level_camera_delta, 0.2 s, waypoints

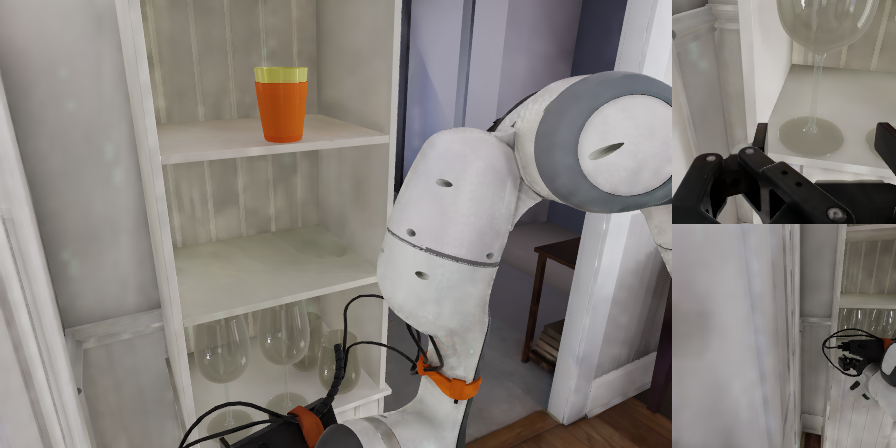R -137 557 570, -59 19 79, 80 -2 60, 80. Camera 631, 0 35 94, 100 0 0

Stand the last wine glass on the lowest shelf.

R513472498502503506501
